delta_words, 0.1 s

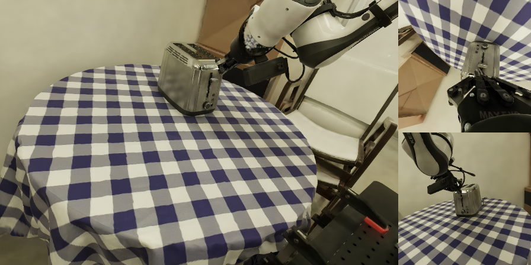R 127 245 722, -21 75 62, -80 23 -55, 0. Camera 426, 12 56 82, 98 -22 0

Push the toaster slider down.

R left 8 down 28 away 3 tipnear 2 ccw 1 tipleft 2
